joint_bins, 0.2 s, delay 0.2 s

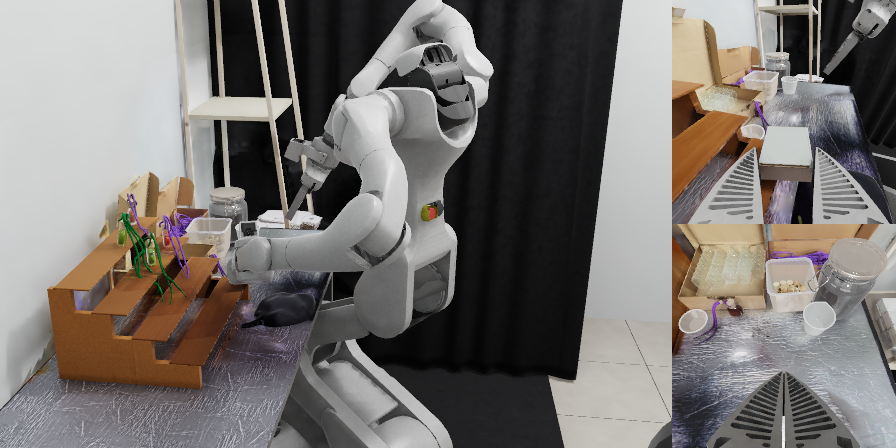R joints 47 -39 -149 -135 133 -9 -32, 208 -63 131, 40 25 -88, 54 -84 1, 0. L joints 160 34 -35 -138 -31 6 -30, 57 226 98, 69 -55 -47, -62 -79 1, 72. Base. Camera -1225 1324 831, 63 -69 -34, -74 -67 0

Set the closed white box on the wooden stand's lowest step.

128 128 128 128 128 128 128 0 126 122 126 131 130 127 119 146 128 128 128
